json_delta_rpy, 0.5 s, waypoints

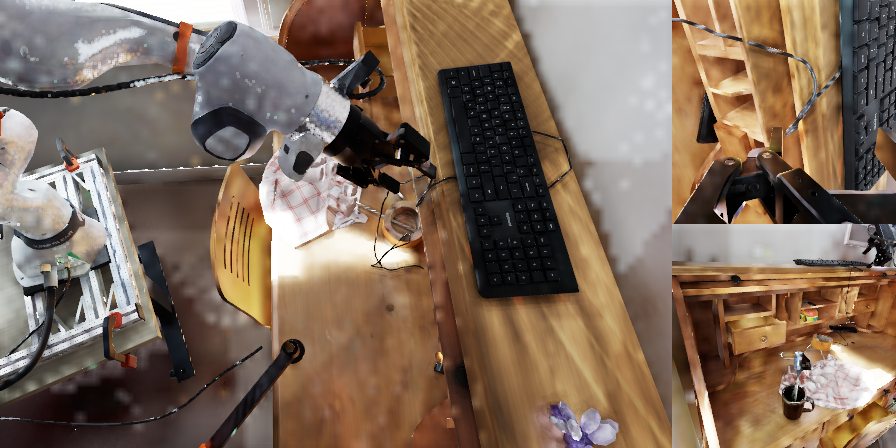R 651 -421 455, 62 -43 -65, 52 -39 76, 70. Camera 391 -693 1015, 19 41 -89, 90 -44 -1

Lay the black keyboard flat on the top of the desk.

{"arm": {"position": {"x": 2.8, "y": 6.7, "z": 5.4}, "rotation": {"roll": -1.8, "pitch": -1.1, "yaw": 2.1}}}
